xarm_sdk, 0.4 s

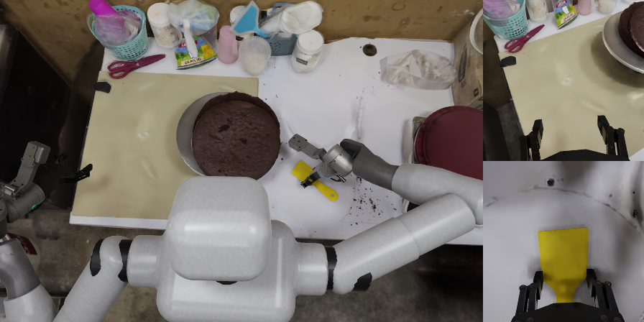R 312 -254 15, 10 12 -99, 77 -64 0, 57. L 258 427 253, 73 -34 -59, -39 -92 3, 72. Camera -30 -17 1190, 31 0 -95, 4 -100 1
right.set_servo_cartesian([311.8, -253.7, 14.6, -179.9, -9.1, 50.4])
right.set_gripper_position(667)
left.set_servo_cartesian([258.1, 427.2, 252.6, 176.8, -53.8, -20.7])
left.set_gripper_position(850)

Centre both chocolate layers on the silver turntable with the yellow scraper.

right.set_servo_cartesian([309.3, -258.7, 16.8, -179.9, -23.1, 50.2])
right.set_gripper_position(186)
